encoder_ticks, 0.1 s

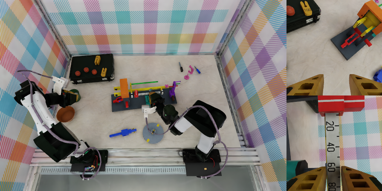R joints 47 102 21 79 16 -85, 315 -36 135, 86 51 -4, 7 -4 100, 16. L joints 40 77 73 -81 50 63, 258 355 239, 54 -55 -64, -51 -82 26, 29. Camera -163 1 960, 50 1 -87, -1 -100 -1
2583,3211,2291,2942,2234,1081,16,2508,2923,2883,1130,2622,2763,29

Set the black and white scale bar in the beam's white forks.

2588,3194,2276,2938,2239,1084,32,2508,2923,2883,1130,2622,2763,30
